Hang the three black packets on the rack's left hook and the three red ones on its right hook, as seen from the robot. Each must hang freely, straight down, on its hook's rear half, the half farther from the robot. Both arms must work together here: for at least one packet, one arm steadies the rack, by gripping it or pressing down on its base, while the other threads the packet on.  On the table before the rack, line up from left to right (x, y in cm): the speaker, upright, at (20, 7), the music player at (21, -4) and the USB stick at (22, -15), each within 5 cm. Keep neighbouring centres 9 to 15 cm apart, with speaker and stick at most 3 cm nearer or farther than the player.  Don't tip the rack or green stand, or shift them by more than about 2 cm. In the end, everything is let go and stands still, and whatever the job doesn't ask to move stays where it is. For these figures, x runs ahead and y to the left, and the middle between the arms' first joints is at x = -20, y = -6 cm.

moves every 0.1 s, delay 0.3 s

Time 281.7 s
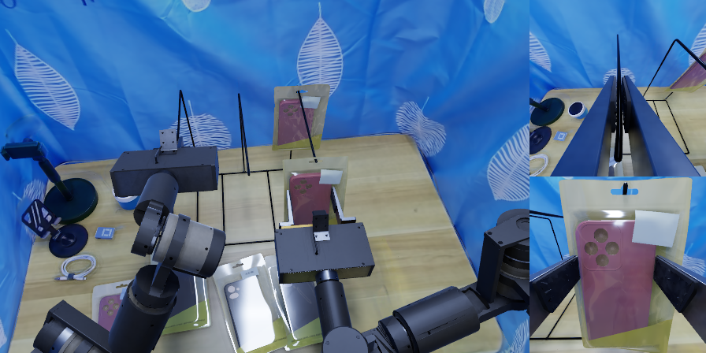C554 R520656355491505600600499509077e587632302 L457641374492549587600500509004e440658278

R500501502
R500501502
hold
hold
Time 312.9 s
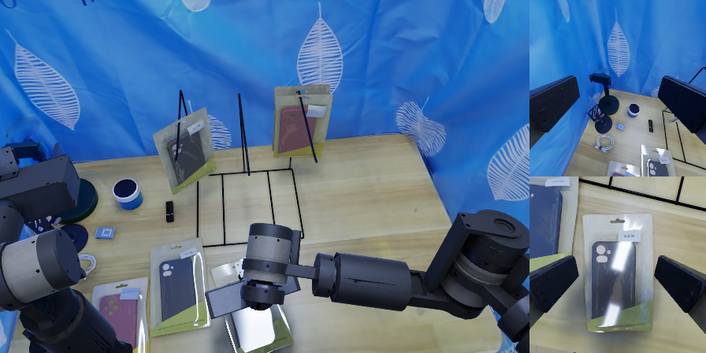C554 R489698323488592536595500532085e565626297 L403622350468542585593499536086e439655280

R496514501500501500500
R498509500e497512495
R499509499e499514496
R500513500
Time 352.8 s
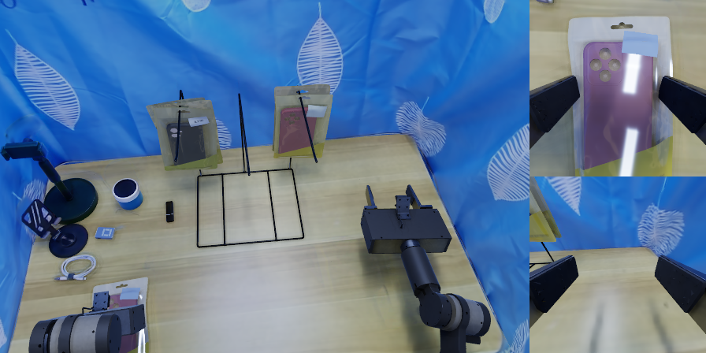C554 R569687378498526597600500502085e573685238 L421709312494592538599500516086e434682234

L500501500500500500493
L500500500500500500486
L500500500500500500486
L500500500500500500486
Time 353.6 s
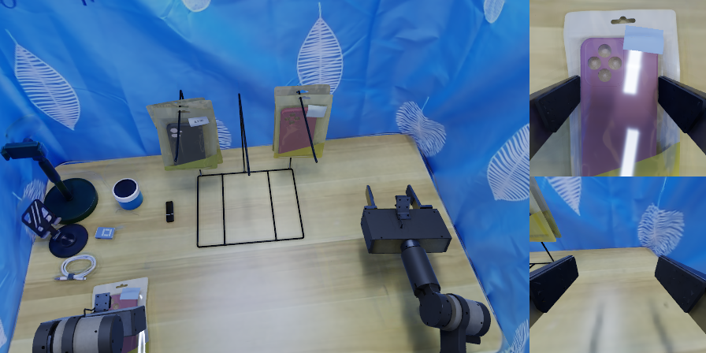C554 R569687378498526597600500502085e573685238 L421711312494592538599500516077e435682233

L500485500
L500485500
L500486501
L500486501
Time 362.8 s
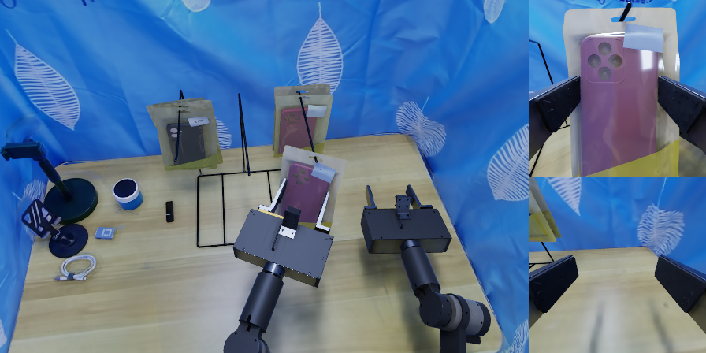C554 R569687378498526597600500502085e573685238 L519657358536496593593500464077e434679256

L500500514501500499490
L500500514
L500500514502500500490
L499501515
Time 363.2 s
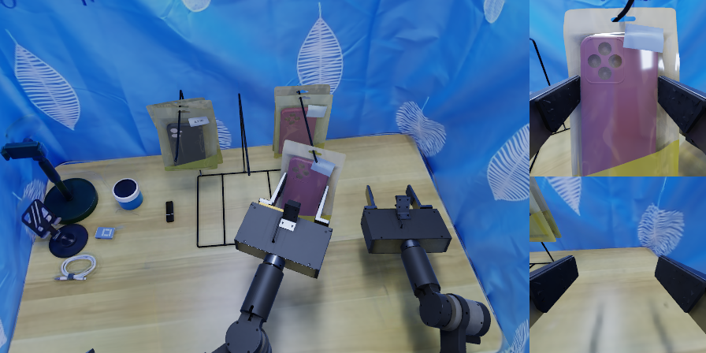C554 R569687378498526597600500502085e573685238 L519658363536495593593499464077e433677259

L500500514
L500500514
L499500514501500500490
L498500514502500499490
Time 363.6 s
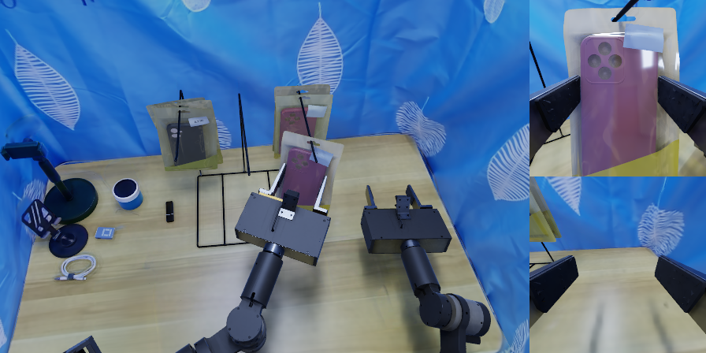C554 R569687378498526597600500502085e573685238 L519658369536493593593499464077e433675264

L499500514
L499500514e504495504
L499500514e504495503
L500500513501500500490
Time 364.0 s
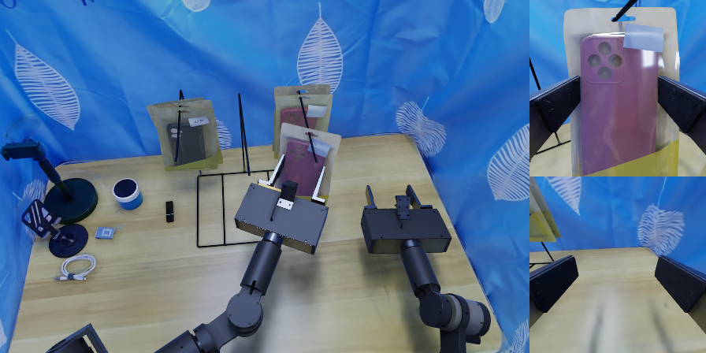C554 R569687378498526597600500502085e573685238 L518658375536492593593499464077e433672268

L499500514
L499500514502500500490
L499500514
L499500513e505494504
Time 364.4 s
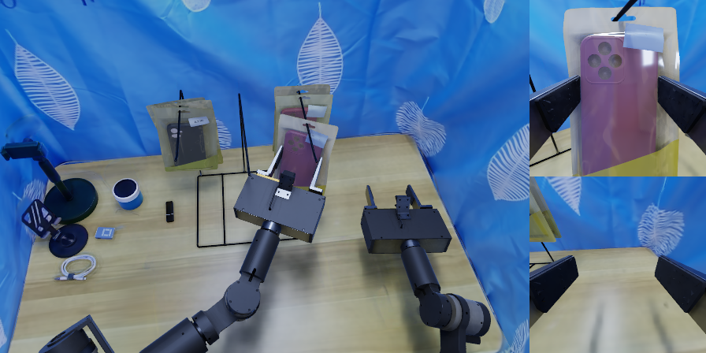C554 R569687378498526597600500502085e573685238 L517658381536491593593499464077e434670271

L499500512501500500490e505495502
L499500511
L499500510
L500499508
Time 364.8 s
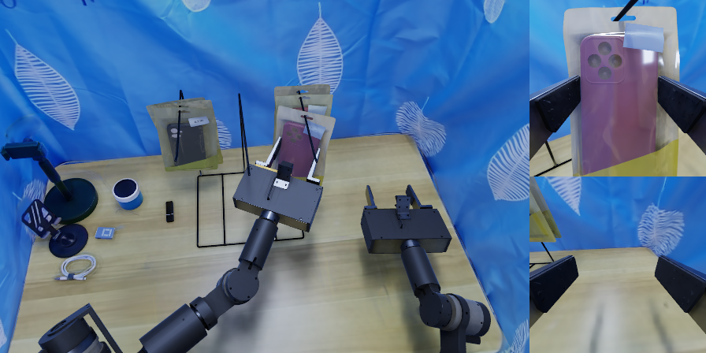C554 R569687378498526597600500502085e573685238 L517658387536489593593499464077e435667274

L500499506501500500490
L500500503501500500514
L500500501501500500511
hold
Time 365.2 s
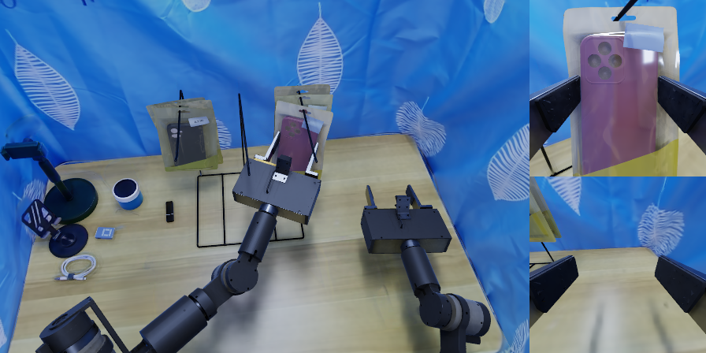C554 R569687378498526597600500502085e573685238 L516658390536488593593499464077e436664276

hold
hold
hold
L499500497
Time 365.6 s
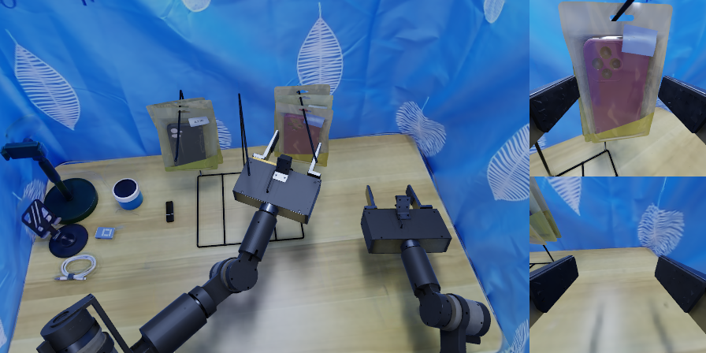C554 R569687378498526597600500502085e573685238 L517659391536488592593499463086e436664277

L498500495
L498501495e500508490
L497501495e500508490
L498502495
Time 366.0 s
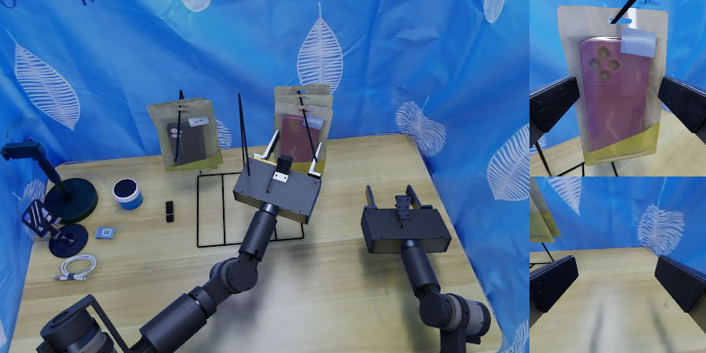C554 R569687378498526597600500502085e573685238 L517658390537487592593500463086e436664277

L498501496
L498500497
L497497494
L496494490
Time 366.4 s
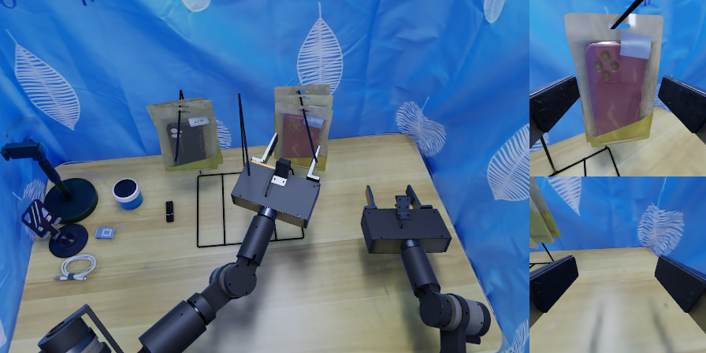C554 R569687378498526597600500502085e573685238 L516658388536487592593500464086e435667274

L496496492
L498500497
hold
hold
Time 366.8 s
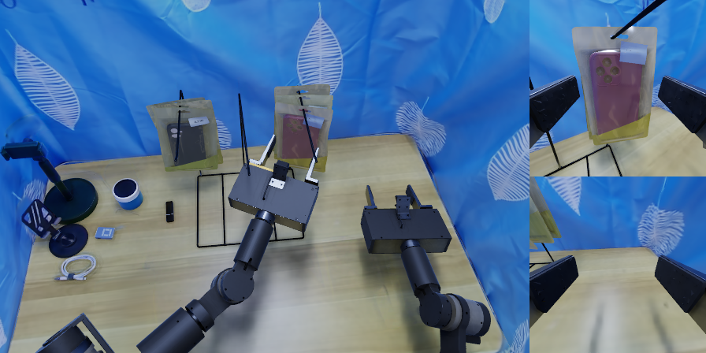C554 R569687378498526597600500502085e573685238 L515656385536487592593500464086e434669271

hold
L496500501499499500500e499501498
L485500503499496499500e498504496
L469502506497492497500e495507494
L453507509495488497500e492509492
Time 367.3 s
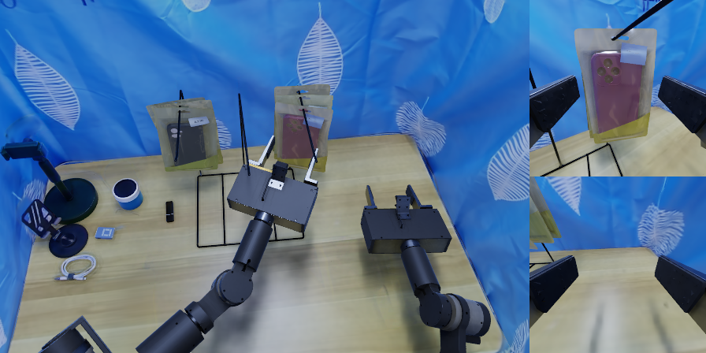C554 R569687378498526597600500502085e573685238 L514656385536487592593500464086e434670270

L440515510493485496500e490511489
L431524507491483497500e489512487
L426533503487482499500e488513485
L425541498484483499500e487513484
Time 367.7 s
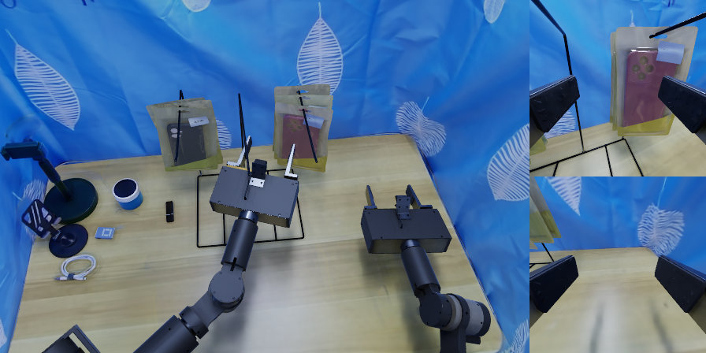C554 R569687378498526597600500502085e573685238 L499658387523491597597495477086e431673267

L428548491482485500500e486513483
L434552485481487501500e486512483
L444551481481490501500e488510483
L454547478482493501500e489509485
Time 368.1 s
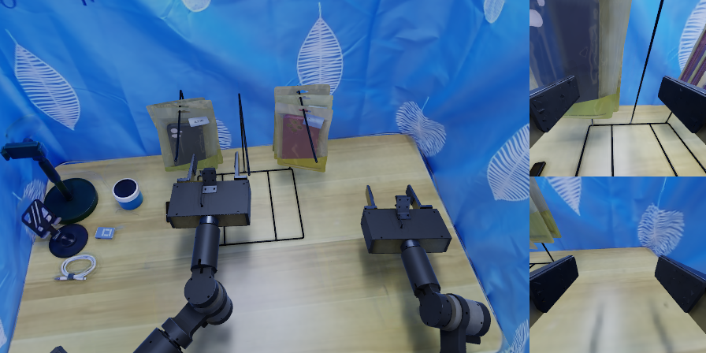C554 R569687378498526597600500502085e573685238 L468672387497510599600493503086e426678261

L465539478485496501500e490507487
L476529483489498501500e493505490
L487518489493499500500e496503494
L496507496e499501498
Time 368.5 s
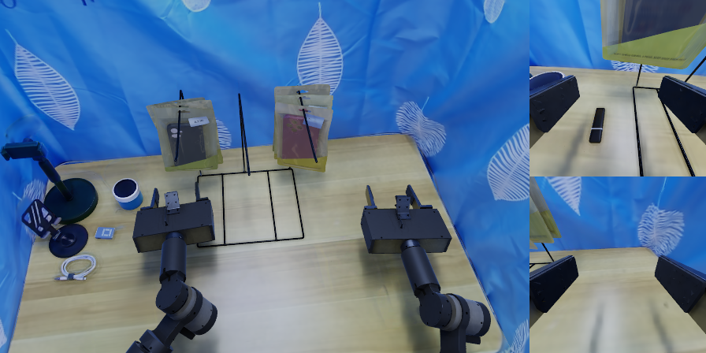C554 R569687378498526597600500502085e573685238 L445692379484536592598498518086e422682255

hold
hold
hold
hold
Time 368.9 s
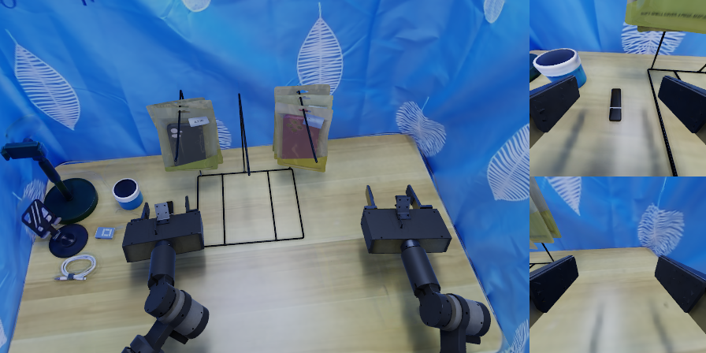C554 R569687378498526597600500502085e573685238 L440698375483544588598500519086e420684252

L498505503500500500495
L497510506500501500495
L497512507500501500490
L497511507500501500490
L497511508500501500490
L498507505500501500490
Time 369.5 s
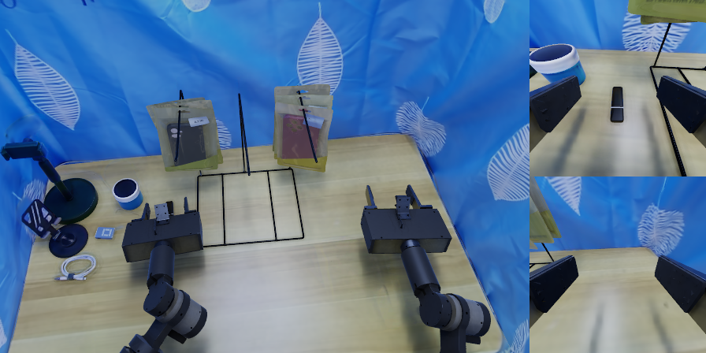C554 R569687378498526597600500502085e573685238 L439701377483544588598500519080e419684253

L500507502500500500490
L500510502500500500490
L500511502500500500490
L500507502501500500490
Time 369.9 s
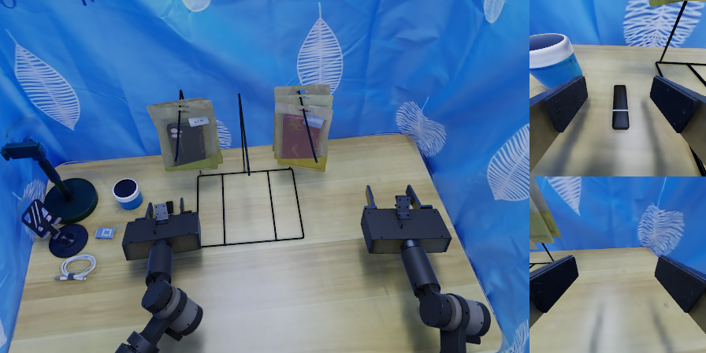C554 R569687378498526597600500502085e573685238 L438705379484544588598500518066e418684254

L500504501500500500491
L500504500500500500495
L500503500500500500490
L500501500500500500495
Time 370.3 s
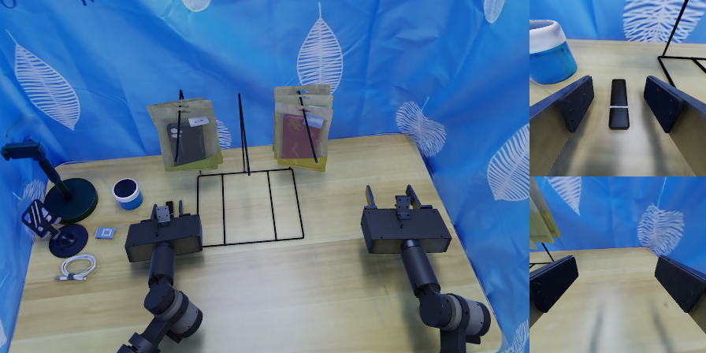C554 R569687378498526597600500502085e573685238 L438709380484544589598499518052e417684254

L500500500500500500490
L500500500500500500495
L500500500500500500490
L500500500500500500490
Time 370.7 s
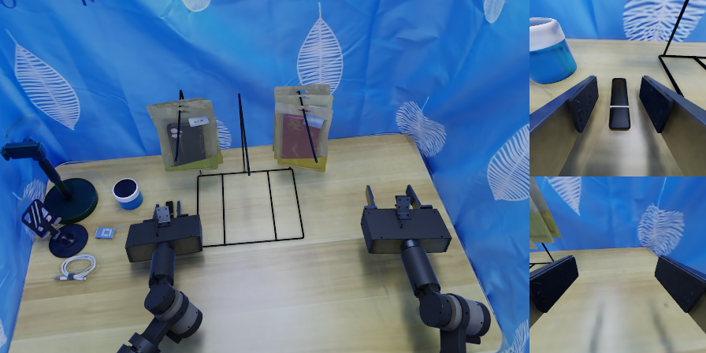C554 R569687378498526597600500502085e573685238 L438709380484543589598500518042e417684254

L500500500500500500490
L500500500500500500490
L500500500500500500490
L500500500500500500490
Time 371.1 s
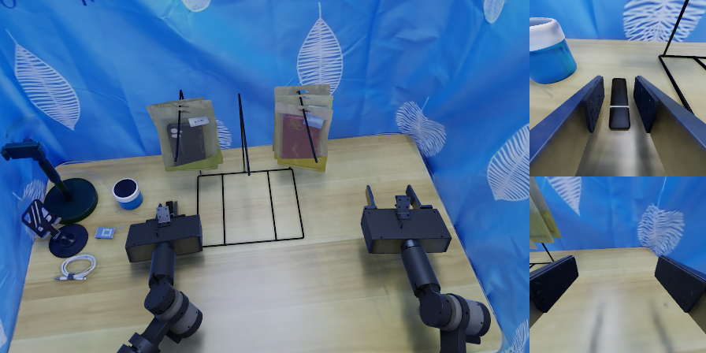C554 R569687378498526597600500502085e573685238 L438709380484543589598500518029e417684254

L500500500500500500490
L500500500500500500492
L500500500500500500492
L500500500500500500495
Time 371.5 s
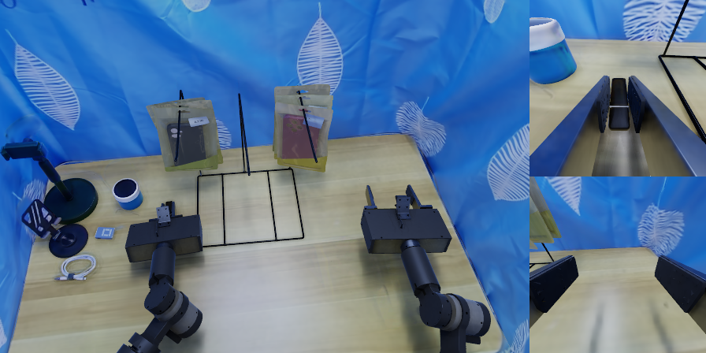C554 R569687378498526597600500502085e573685238 L438709380484543589598500518017e417684254

L500500500500500500495
L500494499500500500505
L501488497
L501486496
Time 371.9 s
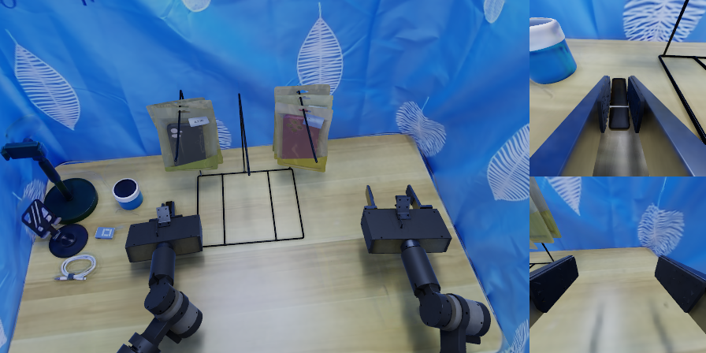C554 R569687378498526597600500502085e573685238 L438709380484543589598500518017e417684254

L500487497
L500487497
L501487497
L500493498
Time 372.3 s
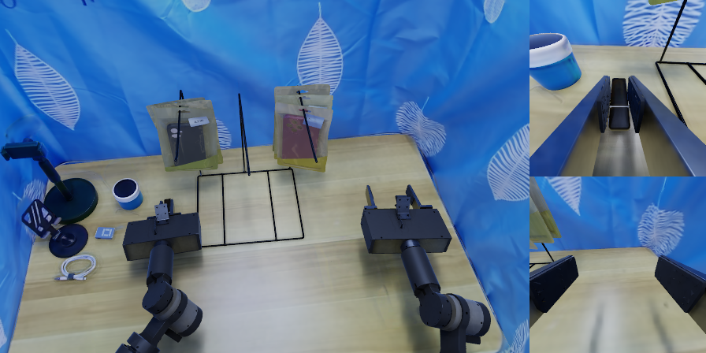C554 R569687378498526597600500502085e573685238 L438705379484543589598500518017e417684253

L500498499
hold
hold
hold
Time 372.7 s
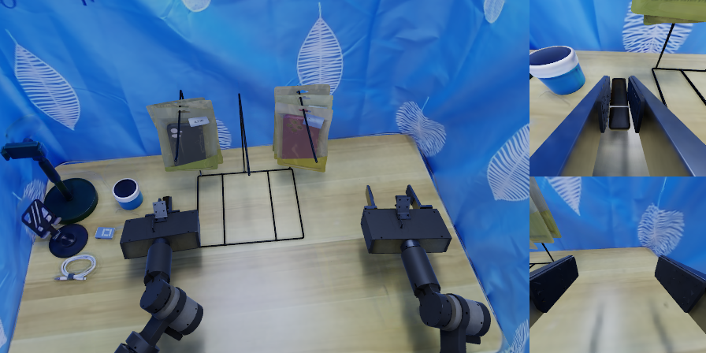C554 R569687378498526597600500502085e573685238 L439701378484543589598500518017e419684253

L551504482499511500500e514501488
L645501442499530500500e539500466
L613498453500523500500e531499474
L580491460501516499500e522497480
L546494475500509499500e513498488
L518497490500503499500
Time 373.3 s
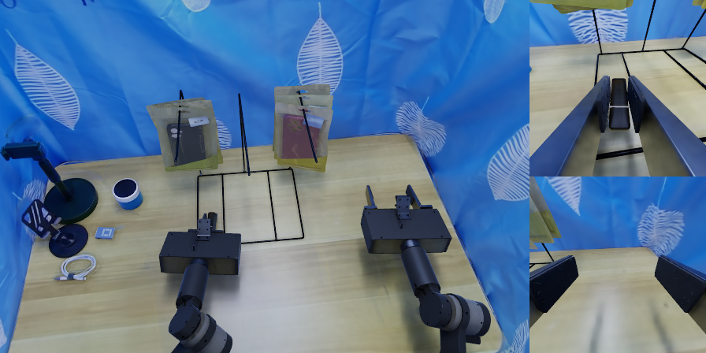C554 R569687378498526597600500502085e573685238 L472701366505544590600501494017e426684246

hold
hold
hold
L538505481500510500500e505499494
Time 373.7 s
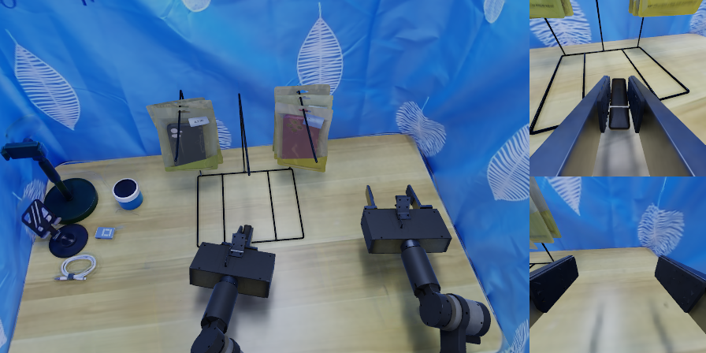C554 R569687378498526597600500502085e573685238 L488699357516544589599500483017e431683242

L606510440500529500500e516497483
L616507427500532499500e519495481
L556502460500515499500e510497490
L510501492
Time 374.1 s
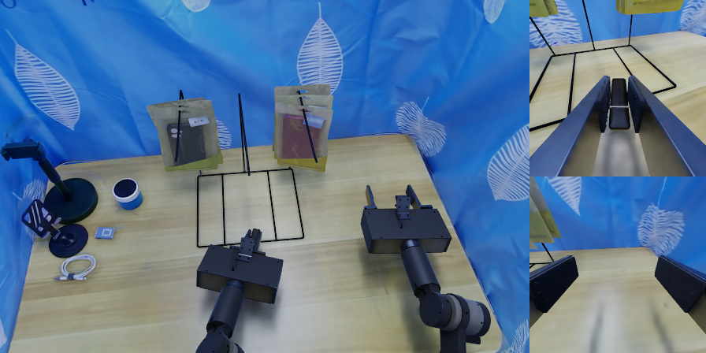C554 R569687378498526597600500502085e573685238 L500701351526543586596501471017e432683241

hold
hold
hold
L500506500
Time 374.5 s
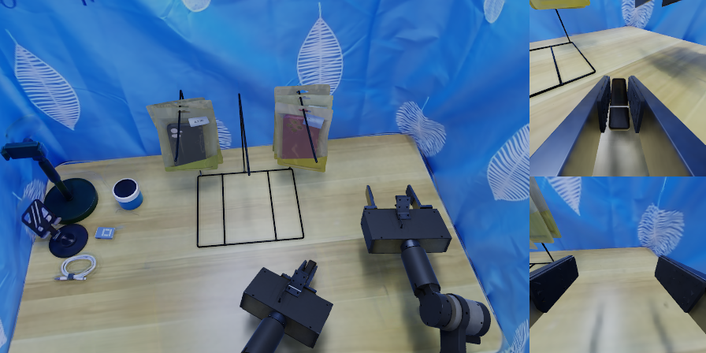C554 R569687378498526597600500502085e573685238 L523702337544543579587500451017e437682236

L500511500
L500512500
L500512500
L500511500
L500506500
L500504500
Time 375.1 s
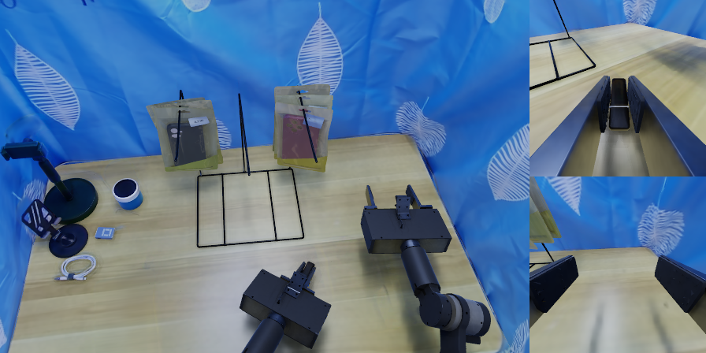C554 R569687378498526597600500502085e573685238 L523706337543543579588500452017e436682236

L500505500
L500504500500500500540e497501504
L500501500500500500540e497501504
L500501500499500500540
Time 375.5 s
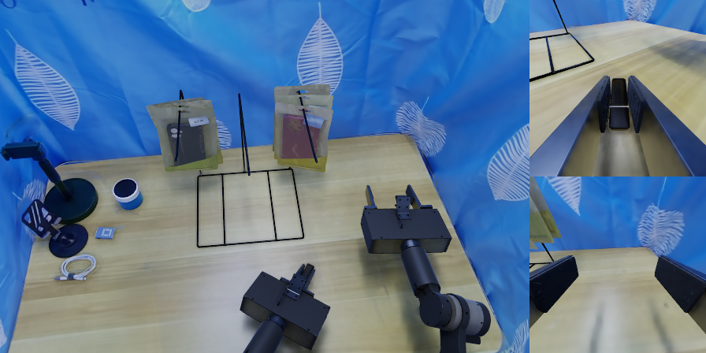C554 R569687378498526597600500502085e573685238 L523709337543543579588500452017e436682236

L500500500500500500530
L500500500500500500515
L500502500
hold
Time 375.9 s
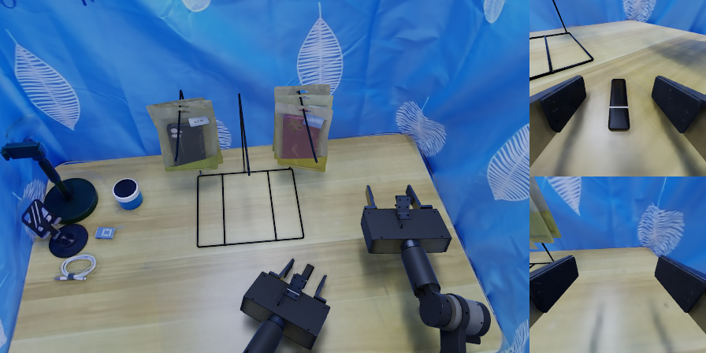C554 R569687378498526597600500502085e573685238 L523709338544543579588500452077e435683237

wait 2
L500494500
L500488500
L500486500
L500486500
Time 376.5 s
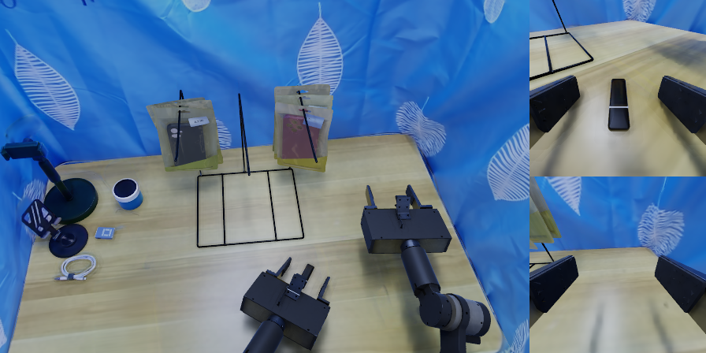C554 R569687378498526597600500502085e573685238 L523709338543543579588500452086e435683237

L500486500
L500492500
hold
hold
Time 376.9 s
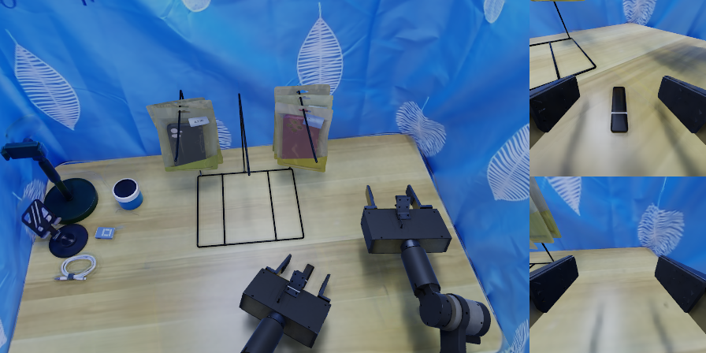C554 R569687378498526597600500502085e573685238 L523704337543544579588500452086e436682237

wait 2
L495500503500499500500e499500499
L482499511499496499500e498501499
L465499521497492499500e496502499
L447499530496489499500e494502499
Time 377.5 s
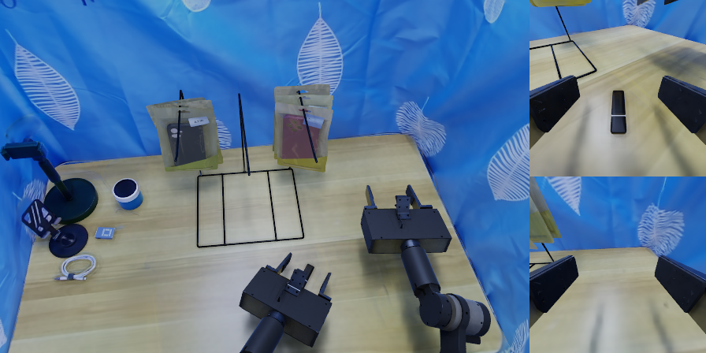C554 R569687378498526597600500502085e573685238 L522703338543544579588500452086e436682237

L430499535496486498500e491503498
L414501536496484499500e489504498
L401501534496482500500e488504498
L391501530496481500500e487504498
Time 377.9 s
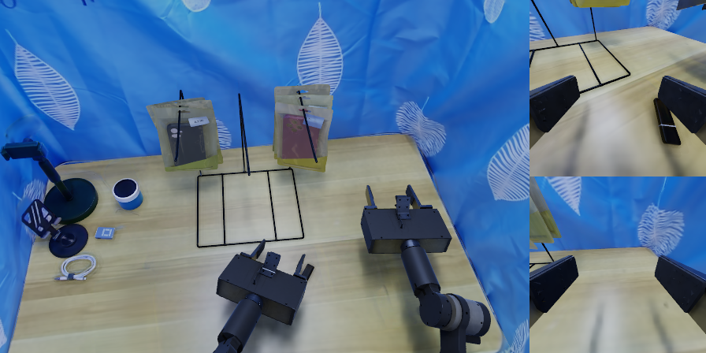C554 R569687378498526597600500502085e573685238 L505701348534546582593497464086e434683237

L386500523497482500500e486504498
L386499514498482501500e486503498
L392498505498483502500e486503499
L403497498498485502500e487503499
